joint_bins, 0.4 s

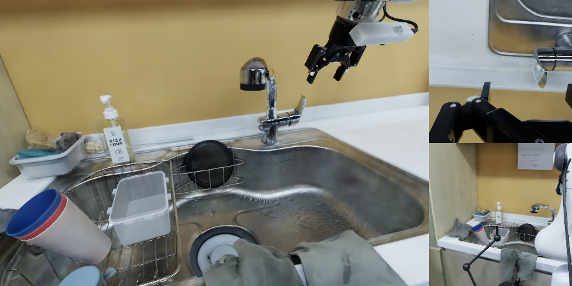R joints 1 11 -4 -117 12 156 -18, 696 -34 179, 46 4 -89, -8 100 0, 87. Camera 115 377 263, 92 -12 -37, -16 -98 -8

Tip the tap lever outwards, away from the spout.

129 145 130 138 128 135 132 255
